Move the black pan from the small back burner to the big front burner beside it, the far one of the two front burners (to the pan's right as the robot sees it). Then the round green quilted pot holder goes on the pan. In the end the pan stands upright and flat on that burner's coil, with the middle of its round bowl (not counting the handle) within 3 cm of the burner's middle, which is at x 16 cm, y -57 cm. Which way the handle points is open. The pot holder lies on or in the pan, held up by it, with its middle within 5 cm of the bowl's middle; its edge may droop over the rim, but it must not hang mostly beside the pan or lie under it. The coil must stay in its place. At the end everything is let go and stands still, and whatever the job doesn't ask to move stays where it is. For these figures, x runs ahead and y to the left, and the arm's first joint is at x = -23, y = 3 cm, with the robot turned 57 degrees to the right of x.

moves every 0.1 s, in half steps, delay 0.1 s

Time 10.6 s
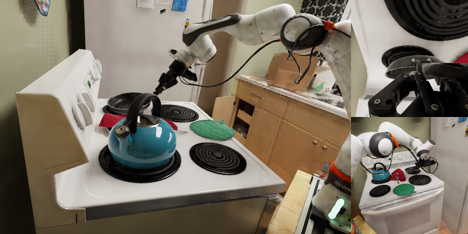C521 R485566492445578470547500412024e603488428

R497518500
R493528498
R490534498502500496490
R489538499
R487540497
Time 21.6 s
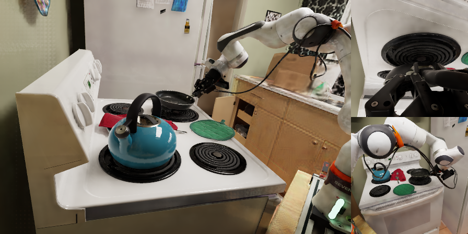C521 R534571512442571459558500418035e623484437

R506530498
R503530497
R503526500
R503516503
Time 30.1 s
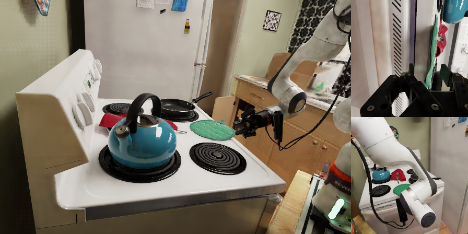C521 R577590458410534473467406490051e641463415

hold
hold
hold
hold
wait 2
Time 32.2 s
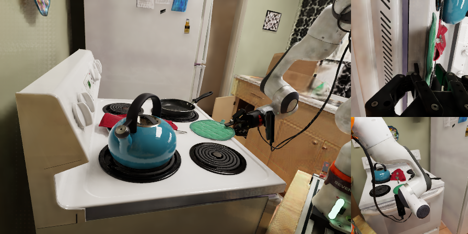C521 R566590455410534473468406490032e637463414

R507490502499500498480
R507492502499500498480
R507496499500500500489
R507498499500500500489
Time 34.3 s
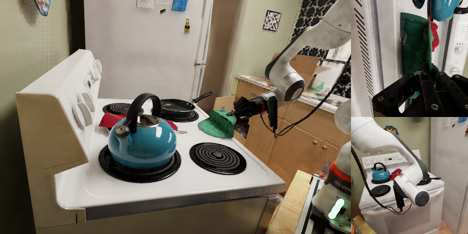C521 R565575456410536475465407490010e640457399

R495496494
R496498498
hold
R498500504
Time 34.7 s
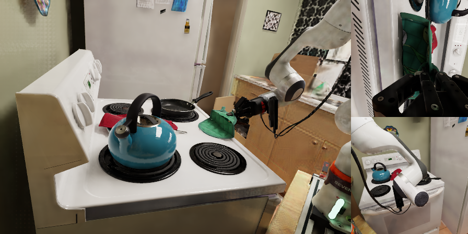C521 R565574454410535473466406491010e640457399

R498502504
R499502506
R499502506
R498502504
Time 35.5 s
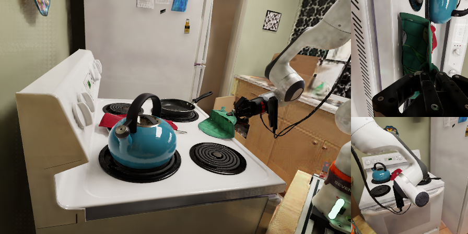C521 R565575455410535473467406490010e640457399

hold
hold
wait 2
R490472500498502501490
R480444501
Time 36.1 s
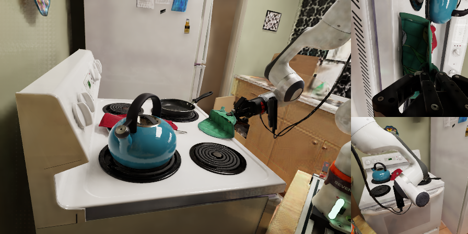C521 R565575455410534473467406490010e640457399

R466404502498506501490
R454370504500510500490
R447346502499512498490
R443336500497514500490
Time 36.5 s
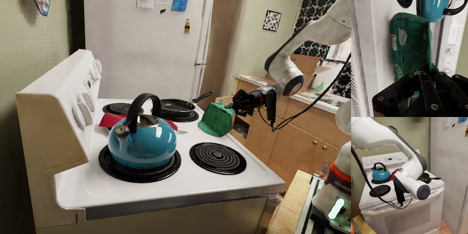C521 R560564456410533472468406490010e641456393

R430344505498516501490
R419356514498518501490
R412398525497518500490
R410434535496518498490
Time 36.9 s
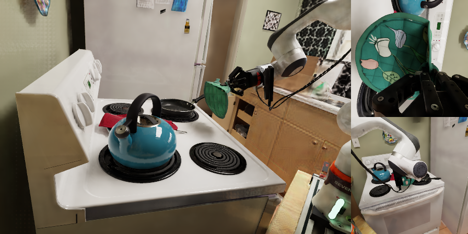C521 R550542457409532475469405490010e643454379

R409460543496518498490
R433480539496516498490
R430492544493516498490
R424500552493516498490
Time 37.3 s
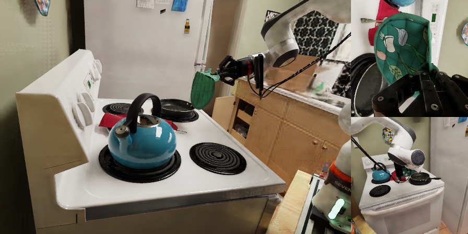C521 R539534460408533479468406490010e642454378

R411502559494516499490
R425504548494514499490
R422504550494514499490
R418502554494514499490
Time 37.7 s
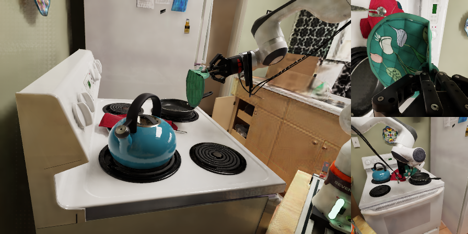C521 R530534465408534482467406491010e639455384

R407500560494516499490
R424498549494514499490
R421500549494514499490
R418500554494516499490
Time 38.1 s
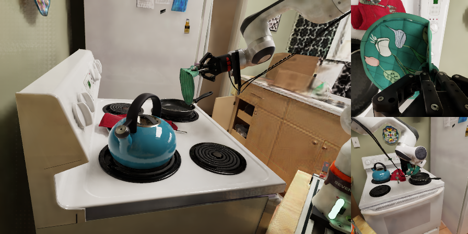C521 R519535471408535484466406492010e635456391

R409498559493518501490
R425498548494516502490
R421498549494514502490
R418498554493516501490
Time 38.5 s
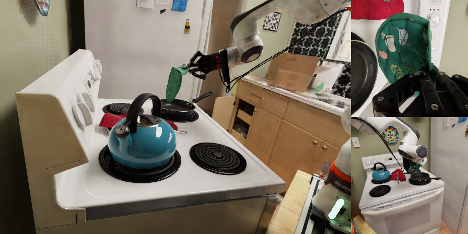C521 R509535476407535487466406493010e630458398

R407496560493516501490
R423496547493514501490
R420498547494514499490
R418500551494516499490
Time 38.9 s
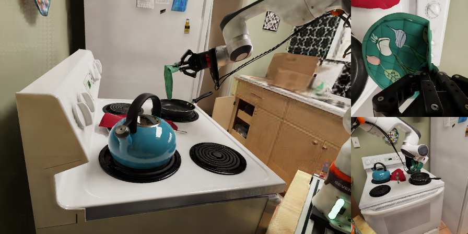C521 R499535482407535490465406494010e625462405

R409498556494516499490
R427498546494514499490
R440524546496512498490
R452548549496512498490
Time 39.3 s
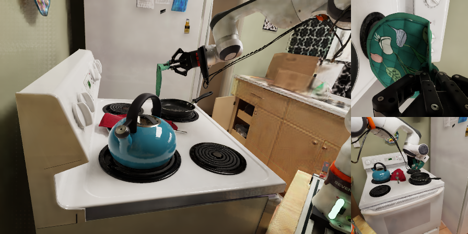C521 R489535487406535493466406496010e620466411

R487562541496510498490
R517570530497510500490
R530554522498508501490
R555536517498508501490
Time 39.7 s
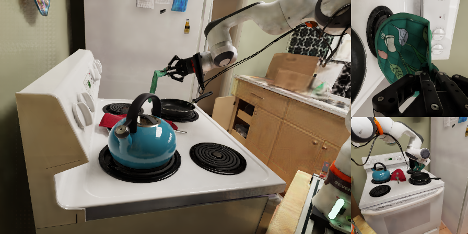C521 R487545491407536494464407497010e617470416

R574526509497508503490
R581516501498506504490
R591518495498506504490
R595522490498506504490
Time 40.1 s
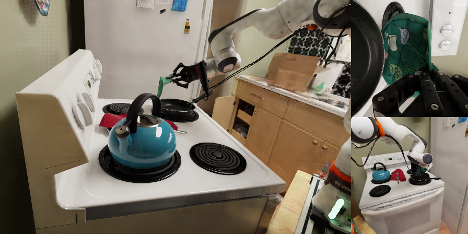C521 R495552495407537495463407498010e619470418

R590522487498506504490
R588530485498506504490
R588536485498504504490
R578534485
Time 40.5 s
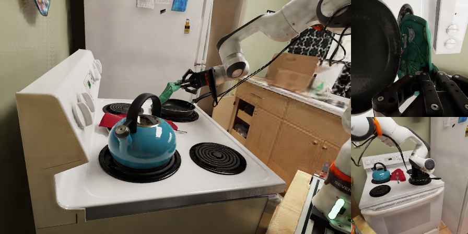C521 R507559495407537495463407498010e622469418

R572538488499506498490
R562538488498506494490
R552534488499506493490
R544526488499506493490
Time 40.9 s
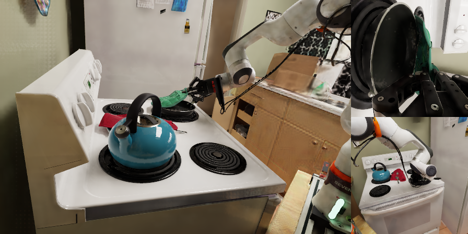C521 R516567495408538495462408498010e624469418

R538522490499504493490
R535520489499504493490
R532520492501504492490
R531518493502504493490
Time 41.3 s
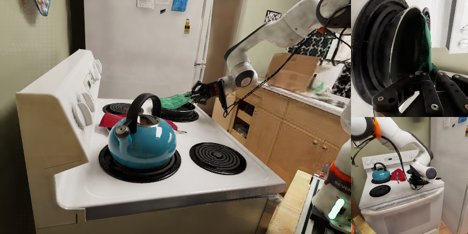C521 R520571495409541495459409499010e624469419

R529518494502504493490
R527518496501504492490
R527518496501504492490
R525518495501504492490
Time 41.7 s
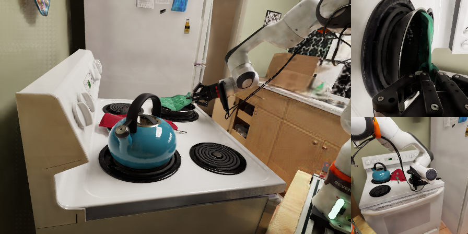C521 R522573494409542495458409498010e624469419

R522514495499504493490
R519512495501504494490
R517508496499504496490
R515508496499504496490
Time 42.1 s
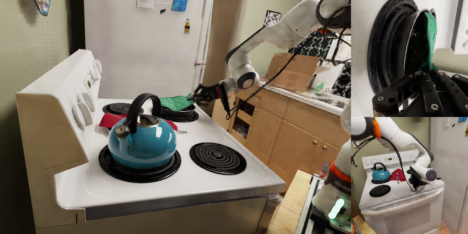C521 R523575494410543495457410498010e624469419

R515506496499504496490
R515506496499504496490
R512504496
R507500497
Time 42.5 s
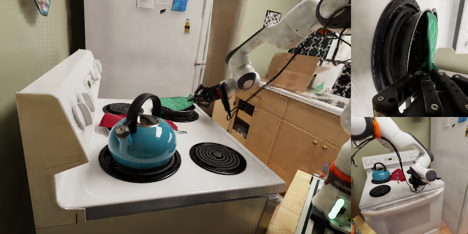C521 R524576494410544496456410499010e625469419

R505496496
R502492496
R502492496
R500494497
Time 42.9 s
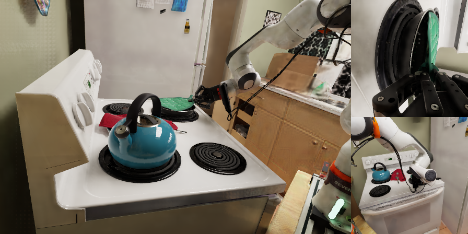C521 R525576494411545497455411499010e625468419

hold
hold
hold
hold
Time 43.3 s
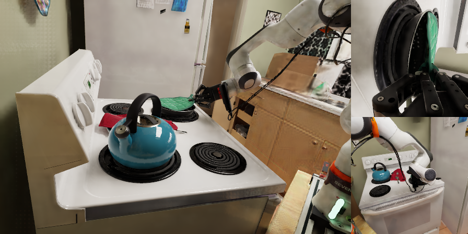C521 R525575494411545497455411499010e625468418

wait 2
R496494501500500500514
R493488501500500500513
R493482501500500500523
R497478503500500500516
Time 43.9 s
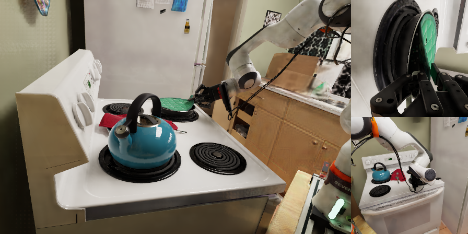C521 R525575493411545497455411499021e625468417

R518472503502500499509
R539468504
R559456503
R571444502
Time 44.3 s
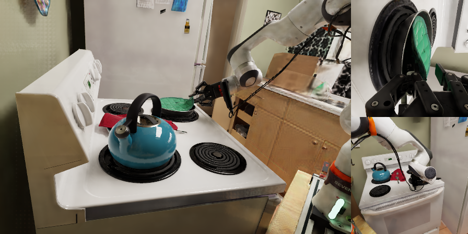C521 R527572494411546497454411499034e627466415

R573422498500500503514
R570404495498498504514
R559402491498498504519
R550408488500498503510
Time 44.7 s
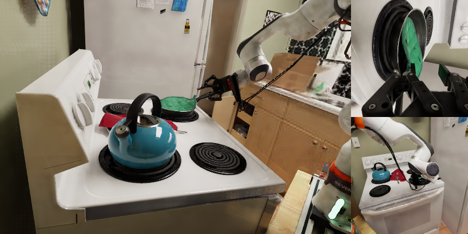C521 R537562496411546499454411499047e631462409

R531438485498496501506
R517466486
R508486488
R504496492
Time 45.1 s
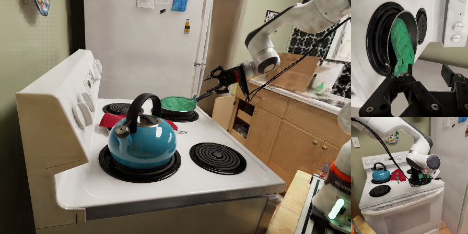C521 R541553495411546499454411498055e635459402

R503498495
R502496496
R502496499
hold
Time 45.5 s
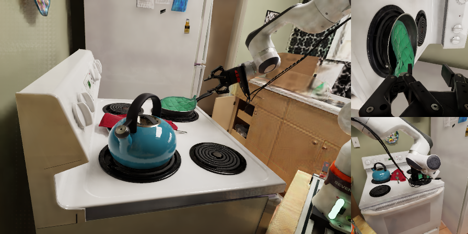C521 R542553494411546498454411499055e635459402

hold
hold
R497500503
R497500503
